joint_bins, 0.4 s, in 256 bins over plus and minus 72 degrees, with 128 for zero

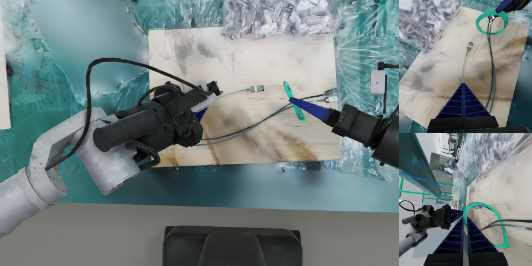R joints -18 -34 19 -58 -133 63 -130, 390 -129 83, 46 87 -17, 11 -25 -96, 9. L joints -36 46 -53 -102 47 44 94, 384 43 47, 34 -54 -77, -87 -50 -3, 2. Camera 303 -9 856, 3 8 -100, 2 -100 -8

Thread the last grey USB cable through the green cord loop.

128 128 128 128 128 128 128 0 154 115 134 110 84 134 101 0
